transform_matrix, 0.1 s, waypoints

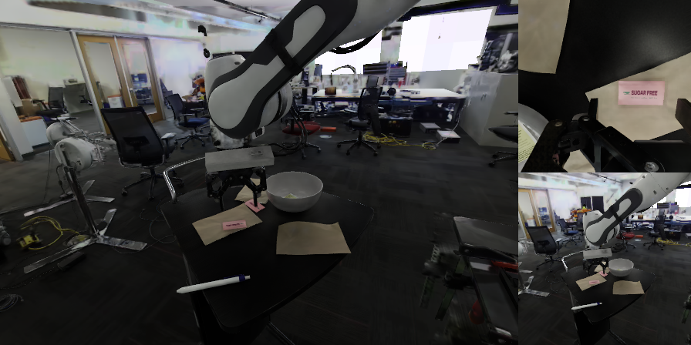R 707 8 65, -1 1 -100, 82 57 -1, 80. Camera 417 452 401, 41 -81 -42, -90 -44 -5
matrix: -0.571 0.821 -0.014 0.707 0.821 0.571 0.009 0.008 0.015 -0.006 -1.000 0.065; gripper: 0.080

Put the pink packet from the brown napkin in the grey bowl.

matrix: -0.568 0.823 -0.004 0.727 0.823 0.568 0.000 0.014 0.003 -0.003 -1.000 0.030
